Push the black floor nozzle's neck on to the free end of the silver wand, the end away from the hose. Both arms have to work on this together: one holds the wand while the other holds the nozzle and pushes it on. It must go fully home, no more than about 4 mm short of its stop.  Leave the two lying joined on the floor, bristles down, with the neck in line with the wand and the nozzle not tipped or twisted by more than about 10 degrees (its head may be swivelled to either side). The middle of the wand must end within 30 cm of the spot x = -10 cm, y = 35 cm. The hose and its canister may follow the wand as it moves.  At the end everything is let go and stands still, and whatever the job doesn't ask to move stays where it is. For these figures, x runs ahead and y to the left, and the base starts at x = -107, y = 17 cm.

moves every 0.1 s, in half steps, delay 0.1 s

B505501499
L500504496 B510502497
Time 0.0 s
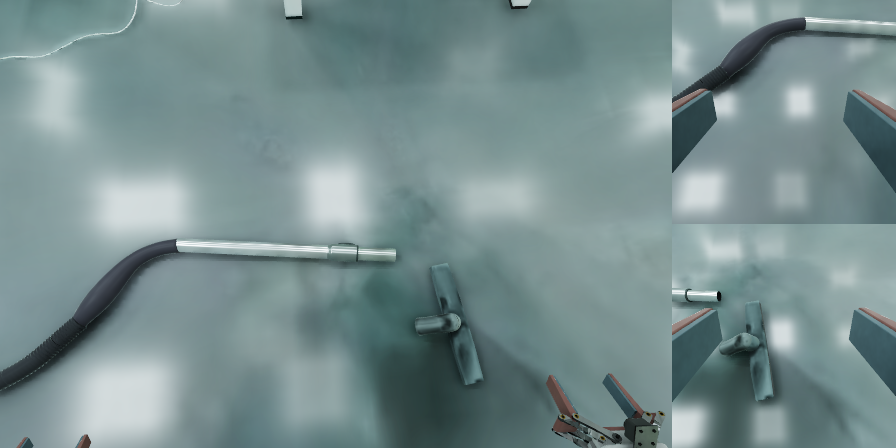C572 R594655243497566575600502502078e605615096 L398670220497569572600500504079e399617073 E500550

R504502500 L500504496 B515503496
B518504495
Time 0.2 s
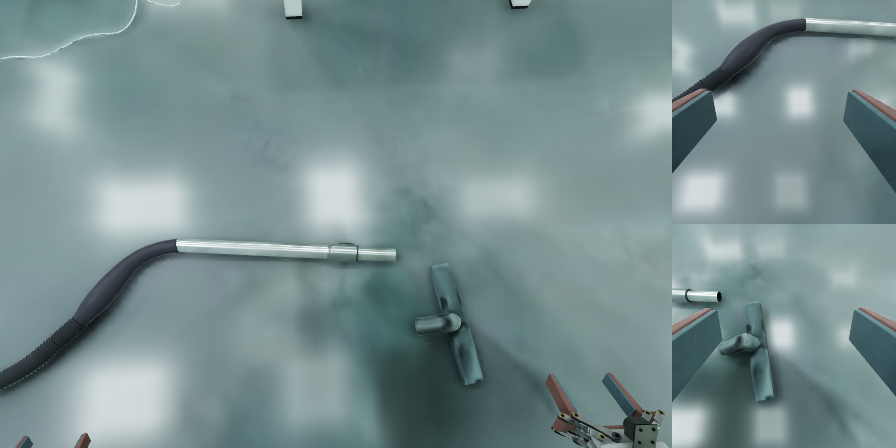C572 R594655244497566575600502502078e605615096 L398670221497569572600500504079e399617074 E500550

B519504495
B519504495
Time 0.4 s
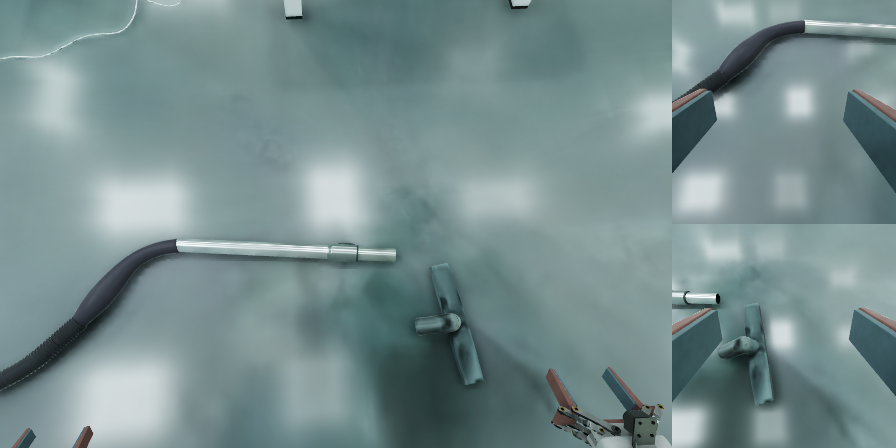C572 R595655246497566575600502502078e605615098 L399670223497569572600500504079e399617077 E500550

B519504494
B519504494
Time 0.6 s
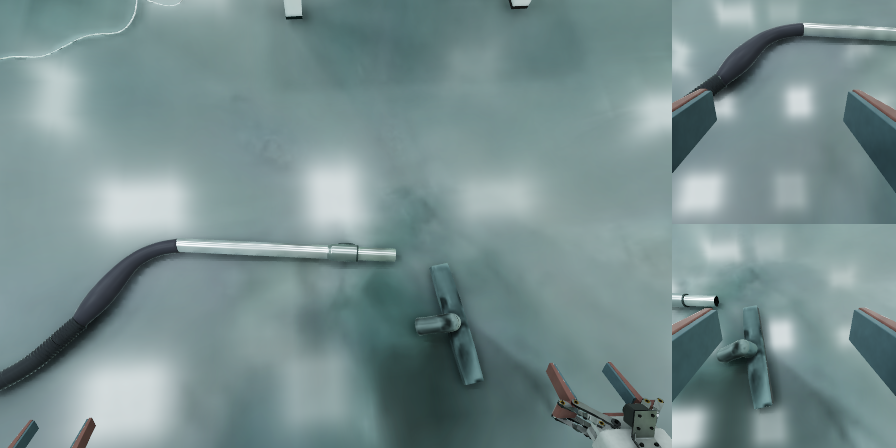C572 R595655248498566575600502501078e604615100 L399671226498569572600500503079e398617080 E500550

B519504494
B519505495
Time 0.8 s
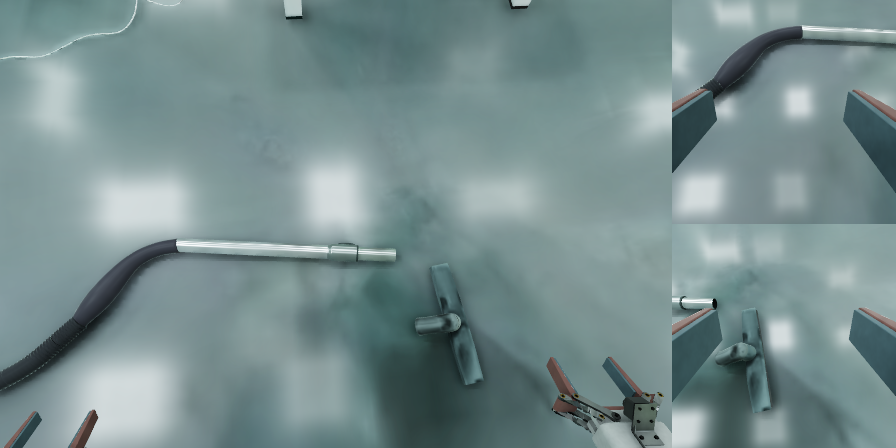C572 R596655250498566575600502501078e604615102 L399671229498569572600500503079e398617083 E500550

B519505495
B519505494
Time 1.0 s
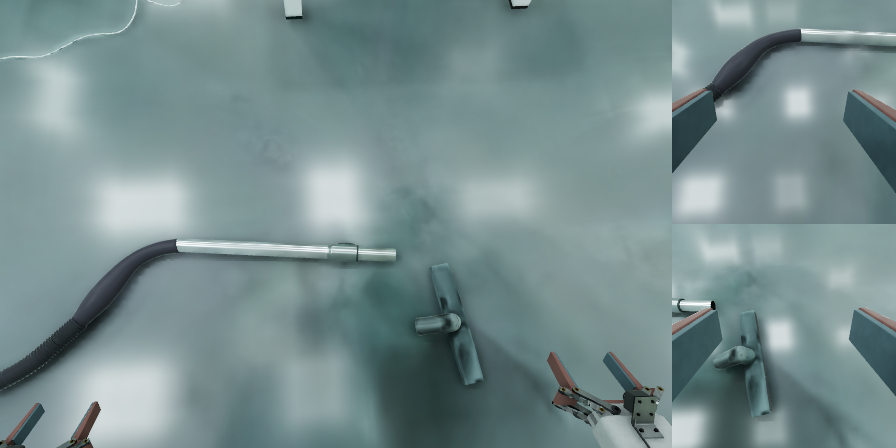C572 R596655251499566575600502500078e604615104 L400671232498569572600500502079e398617086 E500550

B519504494
B519504494
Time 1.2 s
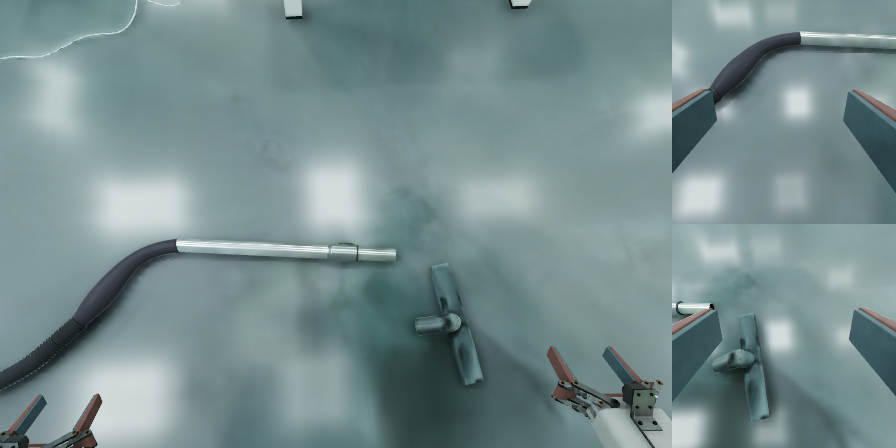C572 R596655253499566575600502500078e603615106 L400671235499569572600500502079e397617089 E500550

B519504494
B519504495
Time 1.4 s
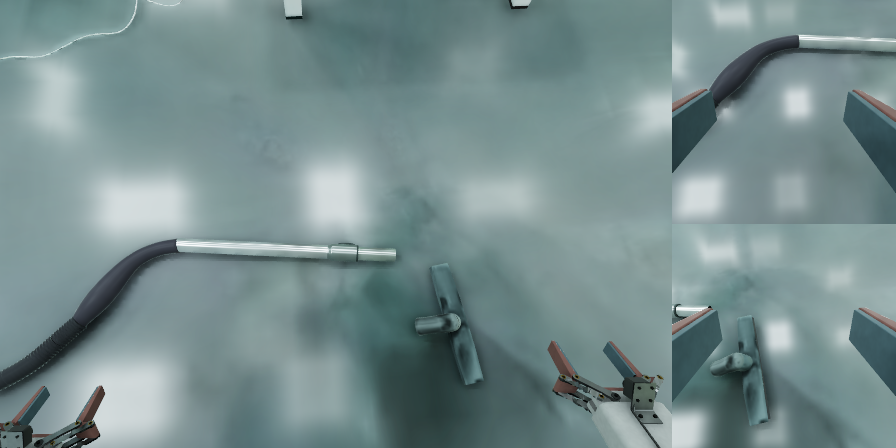C572 R597655255499566575600502499078e603615107 L401671238499569572600500501079e397617092 E500550

B519505495
B519505495
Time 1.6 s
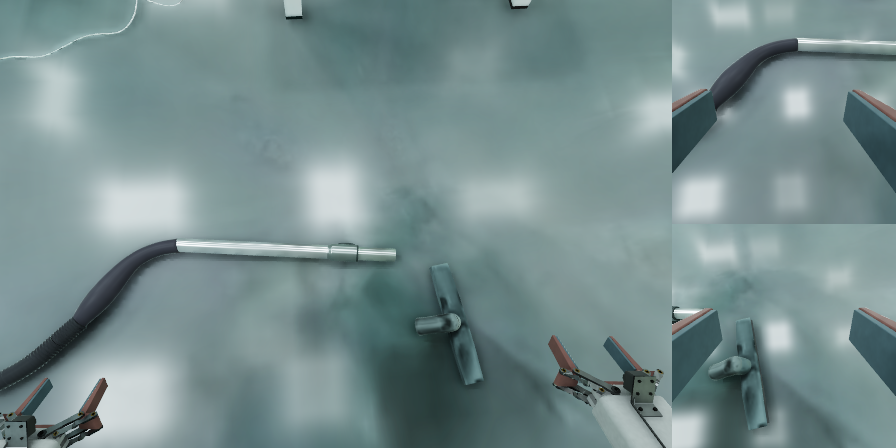C572 R598655257500566575600502499078e603615109 L401671241500569572600500501079e397617095 E500550

B519505494
B519504494
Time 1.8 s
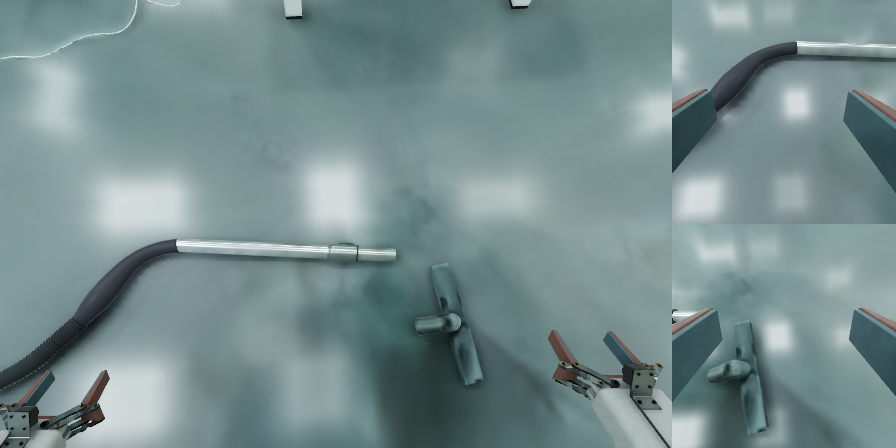C572 R598655259500566575600502498078e603615111 L401671244500569572600500500079e396617097 E500550

B519504494
B519504494
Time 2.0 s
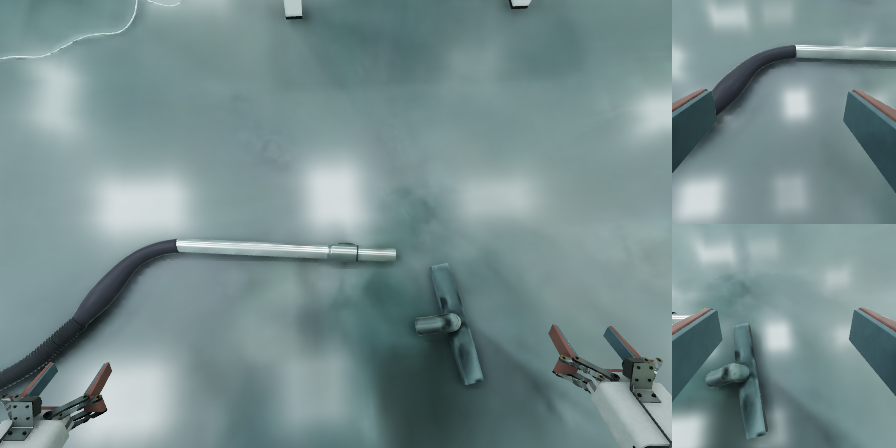C572 R599655261501566575600502498078e602615113 L402671246500569572600500500079e396617100 E500550

B519504495
B519505495
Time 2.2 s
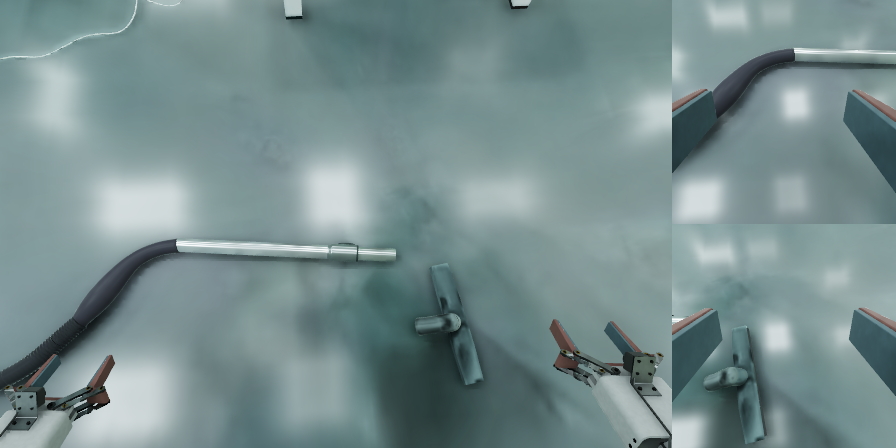C572 R599655263501566575600502497078e602615115 L402671249501569572600500499079e396617103 E500550

B519505494
B519505494
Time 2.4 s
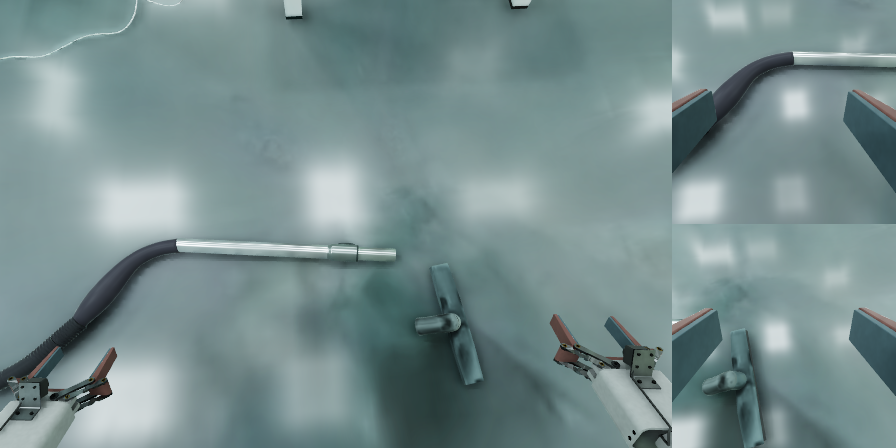C572 R600655265501566575600502497078e602615117 L403671252501569572600500499079e395617106 E500550

B519505495
B519504494
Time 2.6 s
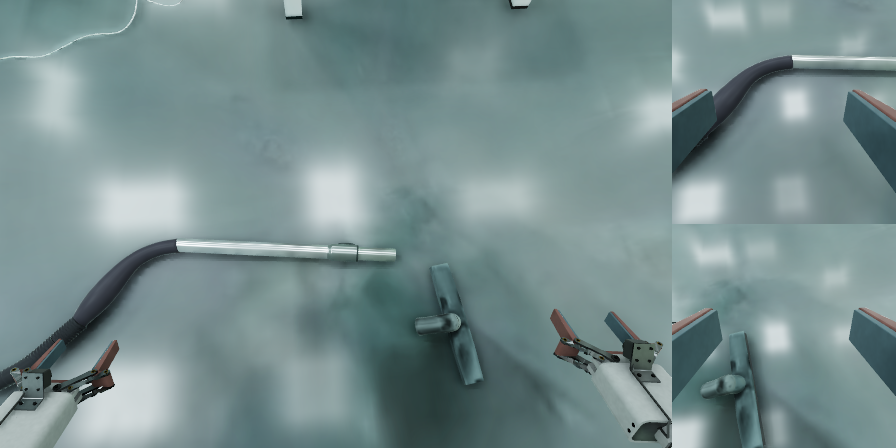C572 R600655267502566575600502496078e602615119 L403671255501569572600500498079e395617109 E500550

B519504494
B519504494
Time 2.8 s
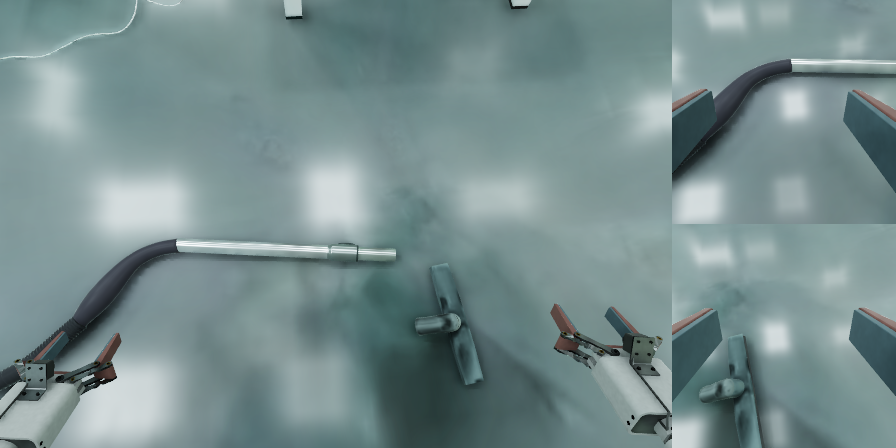C572 R601655269502566575600502496078e602615121 L404671258502569572600500498079e395617112 E500550

B519504494
B519505495
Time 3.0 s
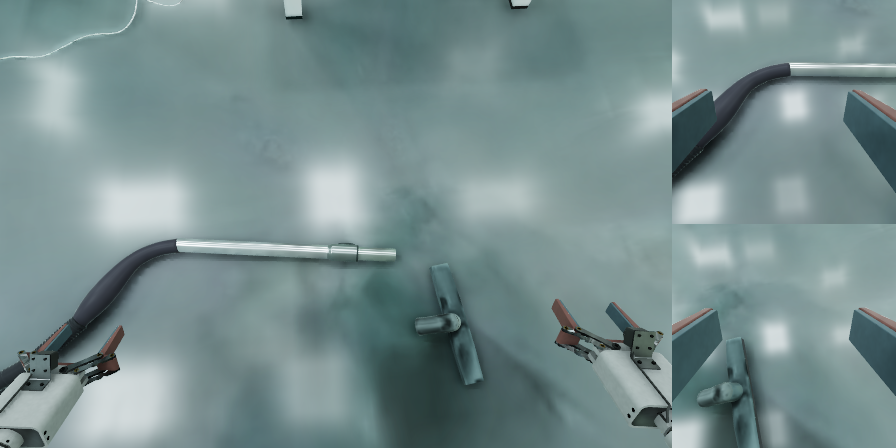C572 R602655270503566575600502495078e602615123 L404671261502569572600500497079e395617115 E500550

B519505495
B519505495
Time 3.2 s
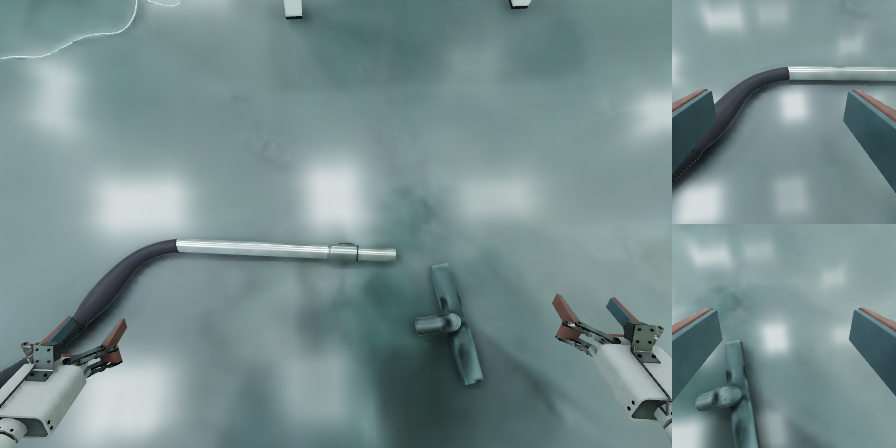C572 R602655272503566575600502495078e601615124 L405671264503569572600500497079e394617118 E500550

B519505494
B519504494
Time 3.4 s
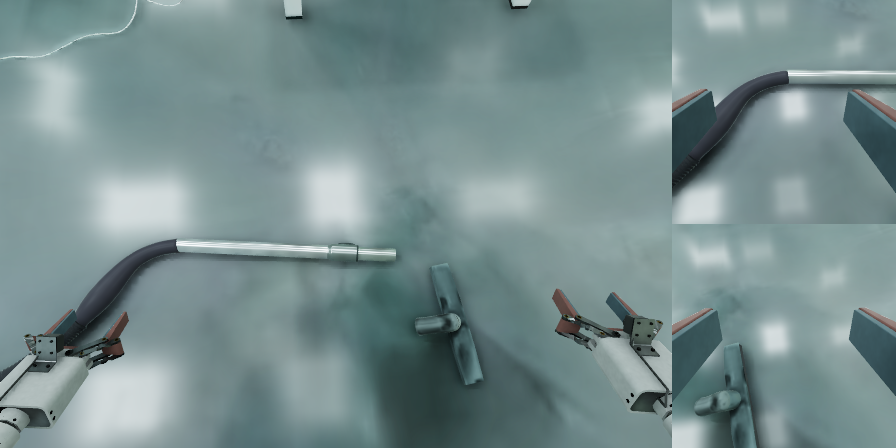C572 R602655274503566575600502494078e601615126 L405671267503569572600500496079e394617121 E500550

B519504494
B519504494
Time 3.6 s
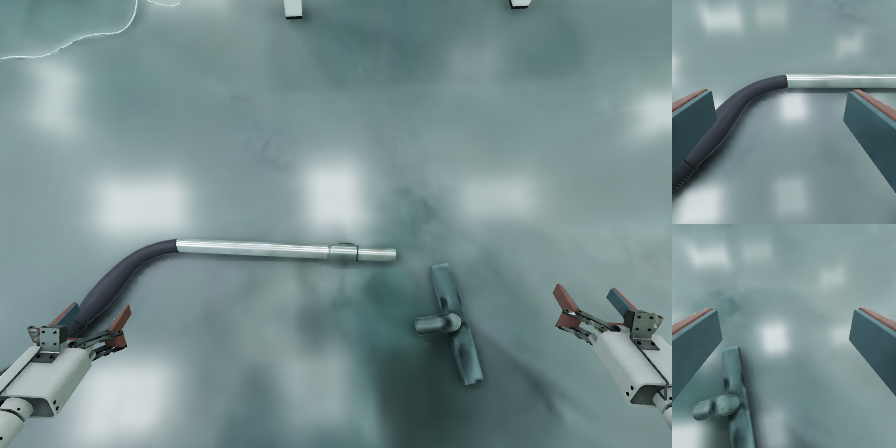C572 R603655276504566575600502494078e601615128 L406671270503569572600500496079e394617124 E500550

B519504495
B519505495
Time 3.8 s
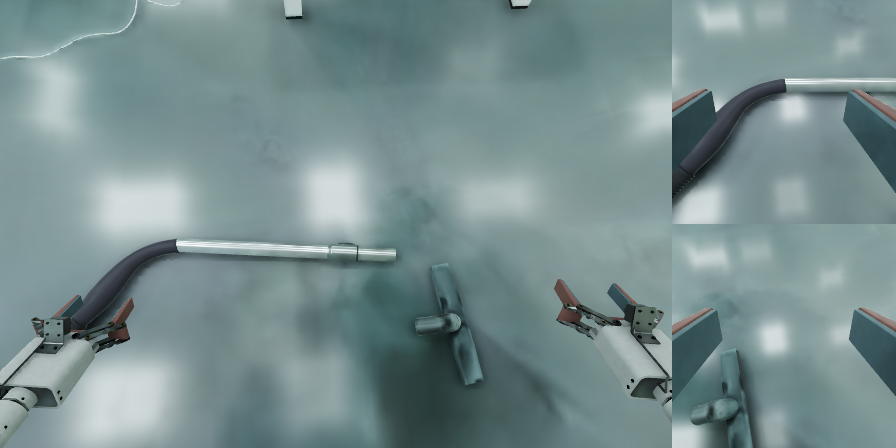C572 R604655278504566575600502493078e601615130 L407671273504569572600500495079e394617127 E500550

B519505494
B519505494
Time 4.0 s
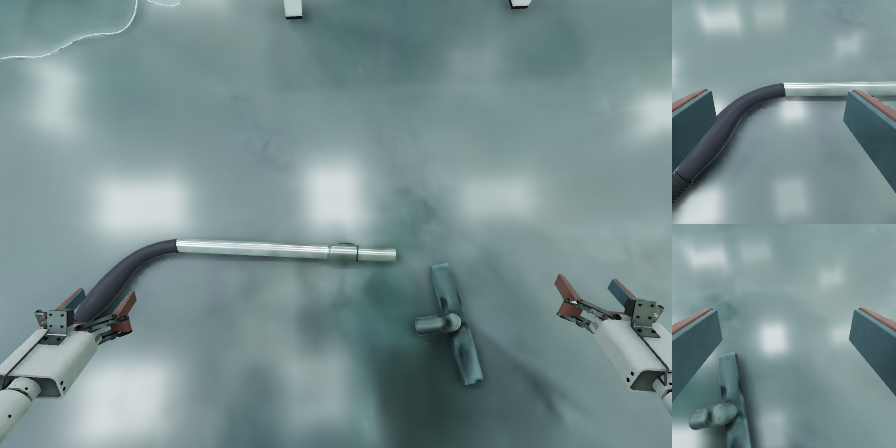C572 R604655280504566575600502493078e601615132 L407671276504569572600500495079e394617130 E500550

B519505494
B519504494
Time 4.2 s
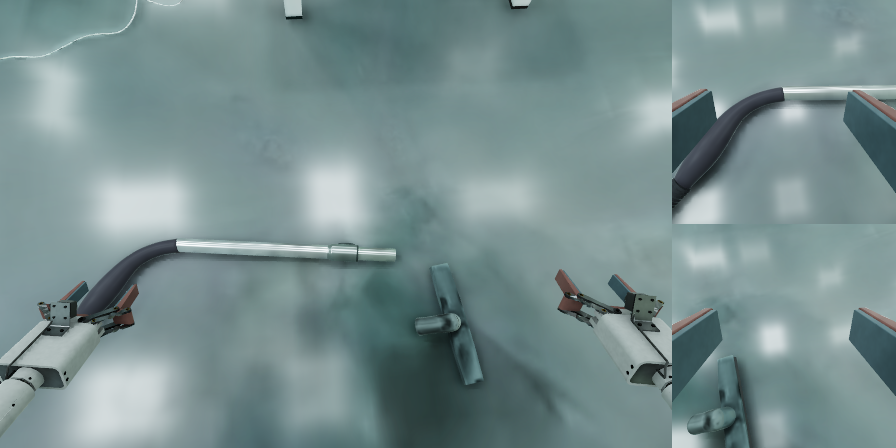C572 R605655282505566575600502492078e600615134 L408671279504569572600500494079e393617133 E500550

B519504495
B519504495
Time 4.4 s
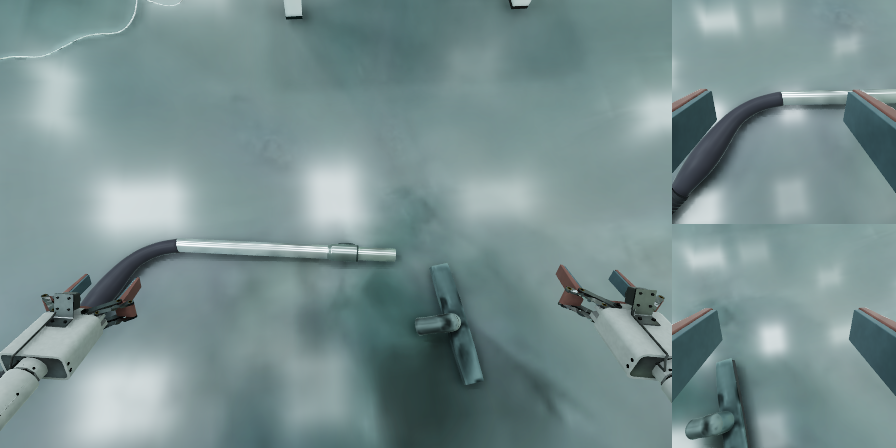C572 R606655284505566575600502491078e600615136 L408671281505569572600500493079e393617136 E500550

B519504494
B519505494
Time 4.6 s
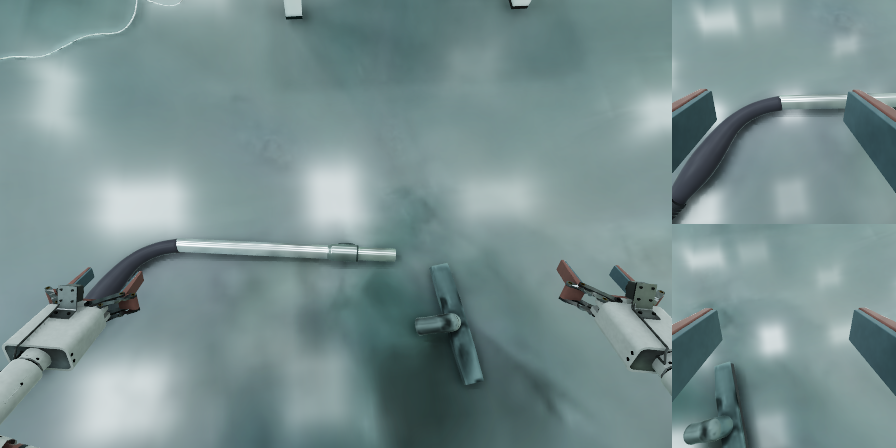C572 R606655286506566575600502491078e600615138 L409671284505569572600500493079e393617139 E500550

B519505494
B519505495
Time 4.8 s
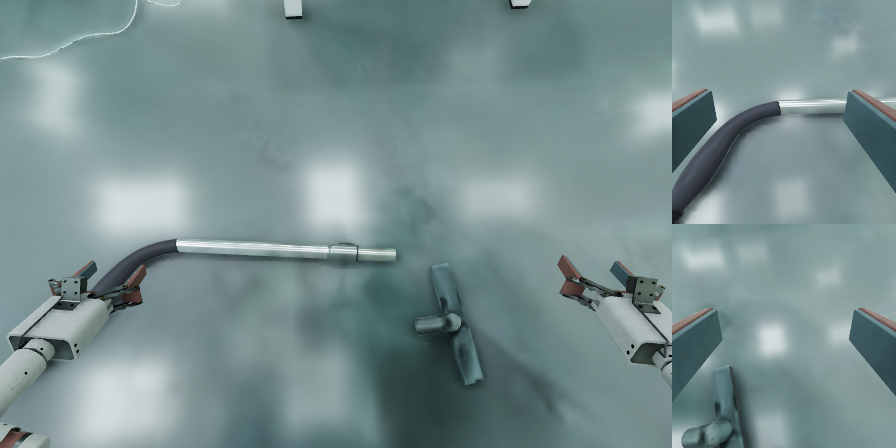C572 R607655287506566575600502490078e600615140 L410671287506569572600500492079e393617142 E500550

B519505495
B519504495
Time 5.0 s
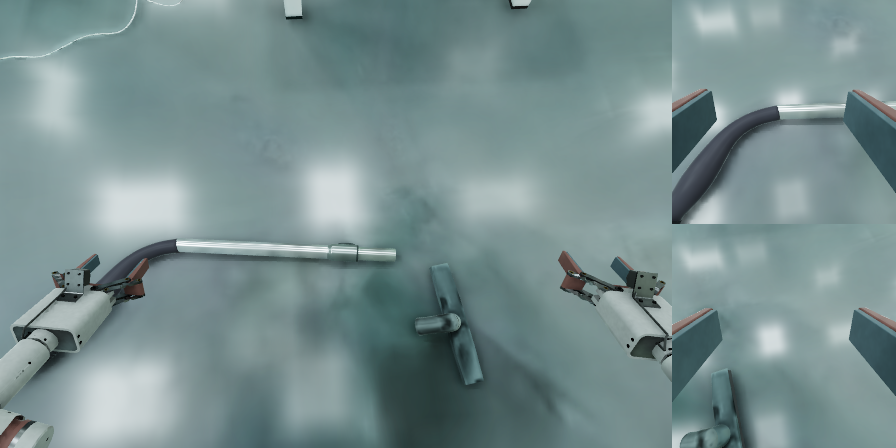C572 R608655289506566575599502490078e600615142 L410671290506569572600500492079e393617145 E500550

B519504494
B519504494
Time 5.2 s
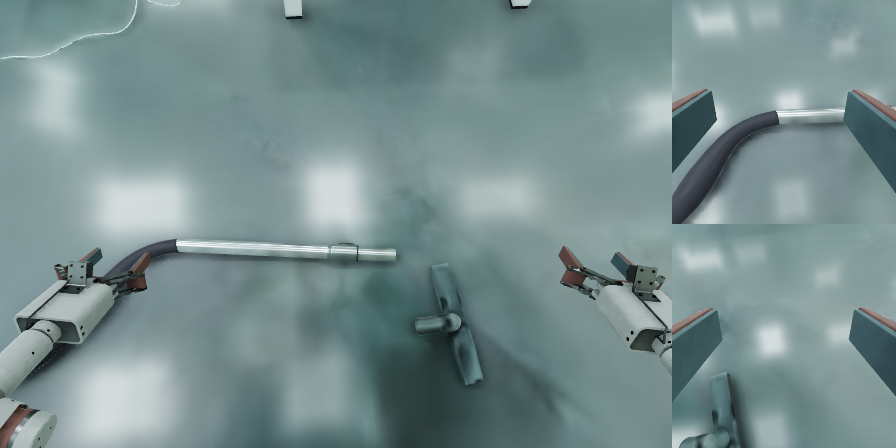C572 R608655291507566575599502489078e600615144 L411671293506569572600500491079e393617148 E500550

B519504494
B519505494
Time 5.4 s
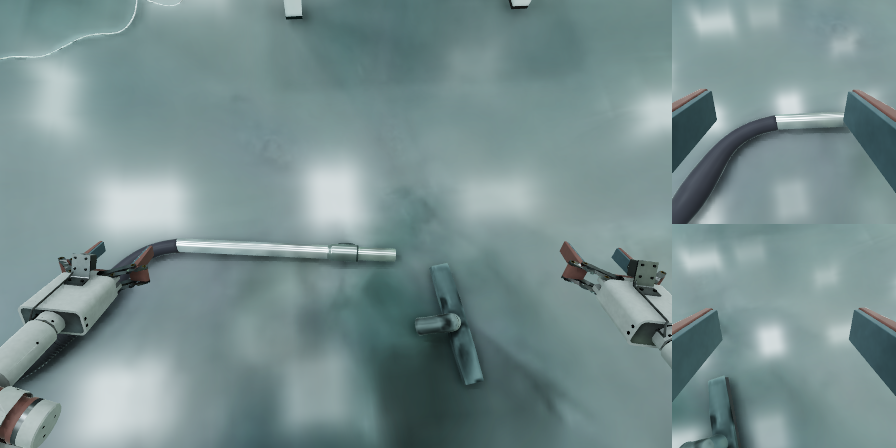C572 R609655293507566575599502489078e600615145 L412671296507569572600500491079e393617151 E500550

B519505494
B519505495
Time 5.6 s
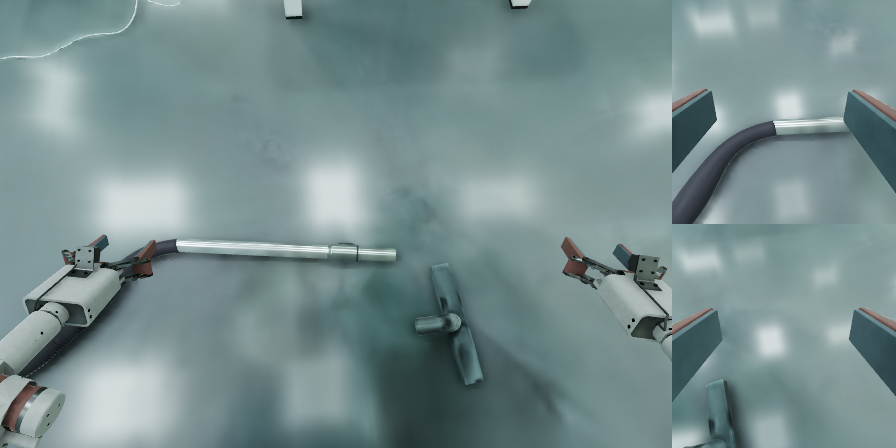C572 R610655295508566575599502488078e600615147 L413671299507569572600500490079e393617154 E500550

B519505495
B519504495
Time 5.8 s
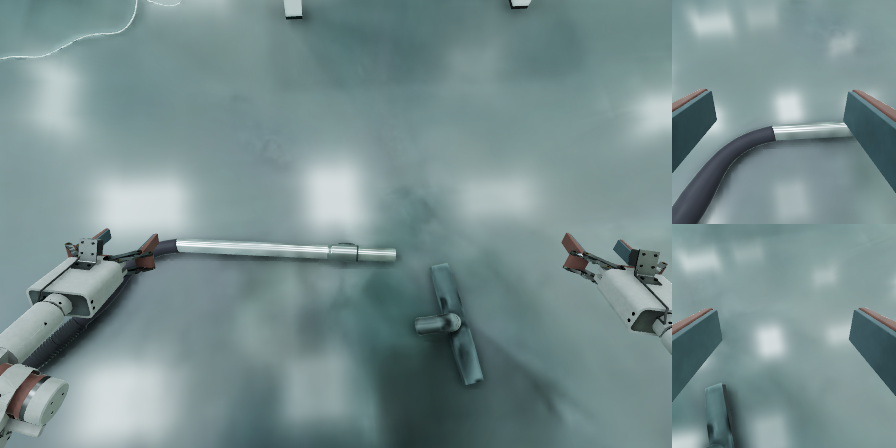C572 R611655297508566575599502488078e600615149 L413671302507569572599500490079e393617157 E500550

B519504494
B519504494
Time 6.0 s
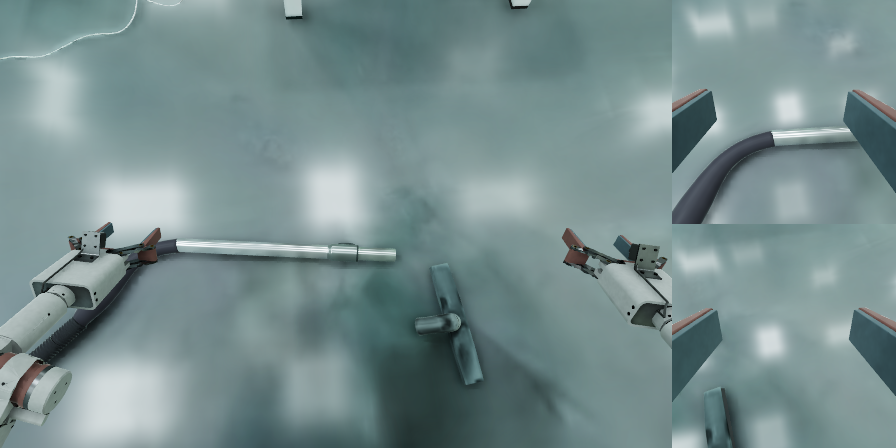C572 R611655299508566575599502487078e600615151 L414671304508569572599500489079e393617160 E500550

B519504494
B519505494
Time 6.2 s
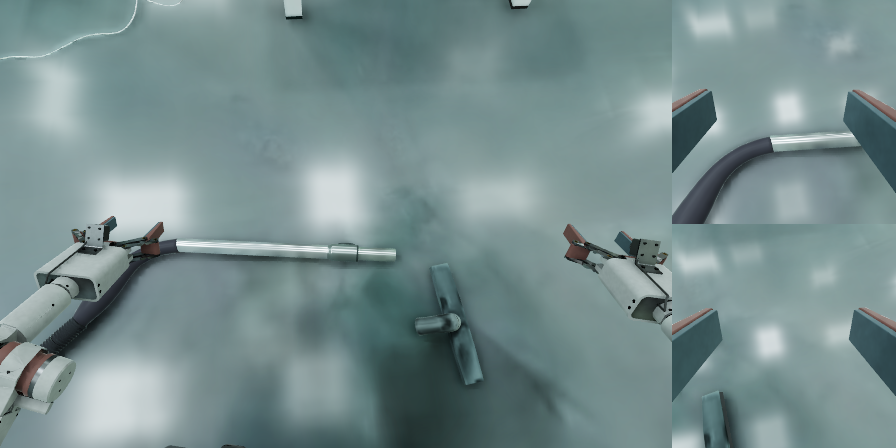C572 R612655300509566575599502487078e600615153 L415671307508569571599500489079e393617163 E500550

B519505494
B519505495
